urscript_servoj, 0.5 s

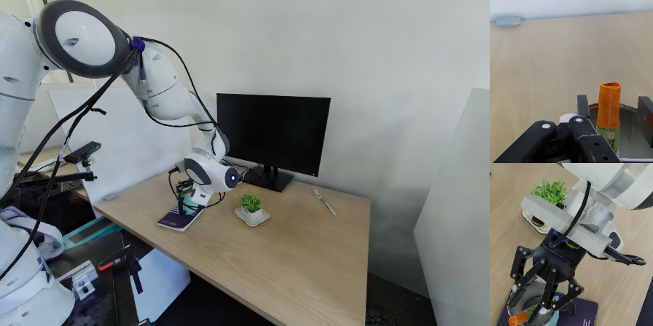R joints -3 31 12 -125 71 114 26, 454 285 141, -21 90 -39, 97 23 1, 38. Camera 234 -503 571, 53 75 -40, 81 -58 -1
servoj([-0.0525, 0.5445, 0.2017, -2.1734, 1.2411, 1.9823, 0.4623])
rq_move(141)

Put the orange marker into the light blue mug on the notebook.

servoj([-0.0622, 0.5131, 0.1901, -2.1845, 1.2230, 1.9572, 0.4808])
rq_move(128)
